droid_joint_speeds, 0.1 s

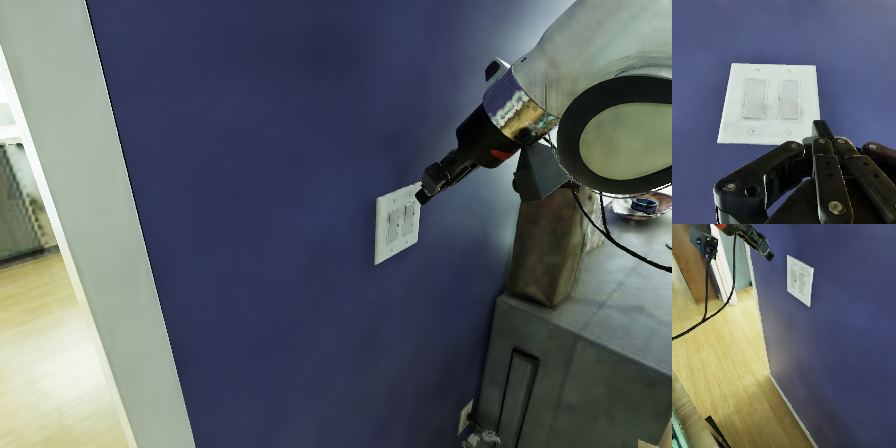R joints -6 -32 -3 -138 -4 149 4, 538 -89 450, 63 -13 -76, 20 98 0, 0. Camera 328 463 669, 51 -75 -42, -83 -56 -1

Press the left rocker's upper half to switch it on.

[0.00, 0.04, -0.01, 0.00, 0.02, 0.02, -0.02, 1.00]
